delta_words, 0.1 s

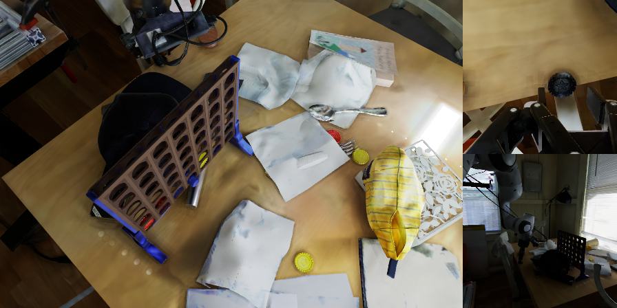R -173 524 530, -12 98 18, -84 -1 -55, 49. Camera 548, 1 89 45, 100 -1 0

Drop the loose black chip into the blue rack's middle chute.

R right 4 down 15 near 4 tipright 1 open 1
